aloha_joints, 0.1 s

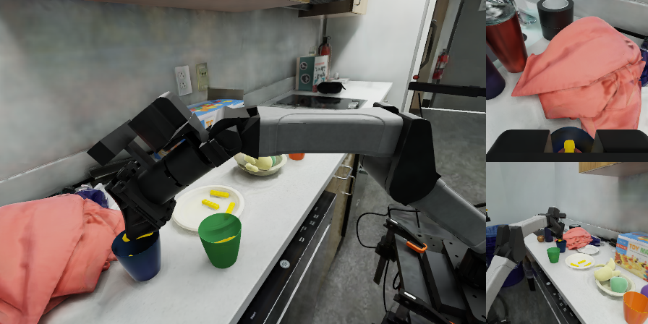R joints 24 143 146 -37 0 0, 592 267 91, 75 35 -56, 41 -91 -1, 9. Camera 288 473 374, 37 -81 -45, -92 -39 -5
[0.423, 2.490, 2.554, -0.654, -0.007, 0.001, 0.13]

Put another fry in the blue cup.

[0.423, 2.479, 2.482, -0.562, 0.001, 0.005, 0.00]
